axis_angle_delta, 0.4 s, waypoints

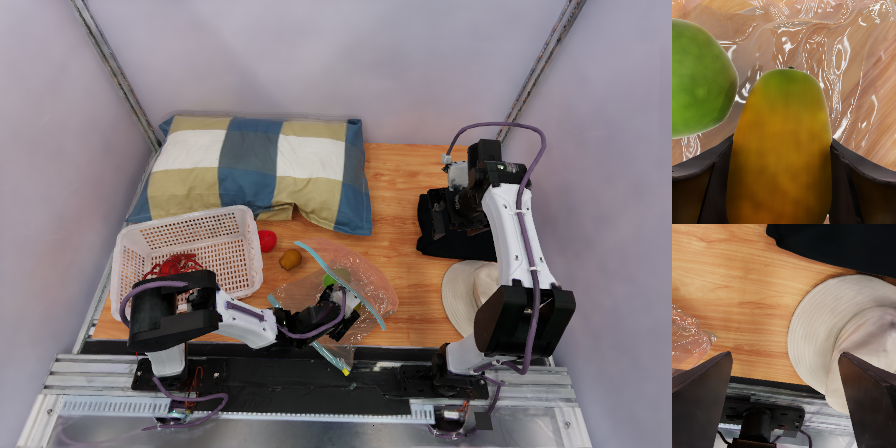R 298 -318 207, 32 7 -95, 17 -98 -1, 81. L 164 -72 26, 59 -61 -52, -74 -67 -5, 55. Camera -149 -38 919, 54 -1 -84, 2 -100 2

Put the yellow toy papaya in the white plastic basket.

right position: 0.0 0.0 0.0; gripper: 8.0
left position: 0.3 -0.5 0.7; rotation: -0.91 -0.30 0.29 1.7; gripper: 1.4
